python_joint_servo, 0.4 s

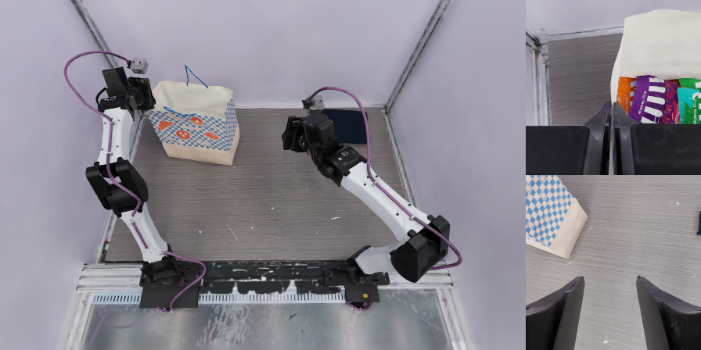R joints 34 78 73 -20 14 21, 366 -96 295, 87 29 -40, 22 -95 -23, 51. L joints 13 117 115 -31 16 12, 562 396 260, 85 -9 -52, -12 -99 -2, 3. Camera -165 -12 972, 50 1 -87, 0 -100 -2
right.servo_j([0.585, 1.358, 1.274, -0.347, 0.245, 0.360])
right.gripper.move(0.051)
left.servo_j([0.222, 2.035, 2.006, -0.548, 0.276, 0.206])
left.gripper.move(0.003)

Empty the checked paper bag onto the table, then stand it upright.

right.servo_j([0.691, 1.443, 1.478, -0.507, 0.421, 0.280])
right.gripper.move(0.050)
left.servo_j([0.134, 1.770, 1.698, -0.465, 0.144, 0.143])
left.gripper.move(0.000)
